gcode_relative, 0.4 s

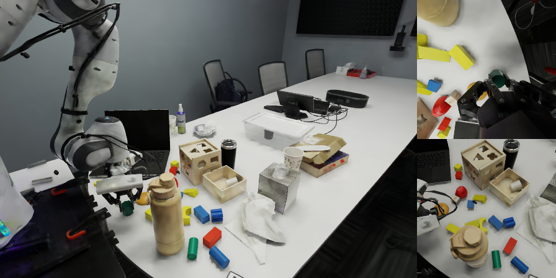R 312 40 33, 0 0 -100, -91 41 0, 38. Camera 124 -655 630, 57 69 -44, 76 -64 -1

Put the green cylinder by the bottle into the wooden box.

G91 G1 X-0.4 Y-0.1 Z0.8 A0.0 B0.0 C0.0 S0.6
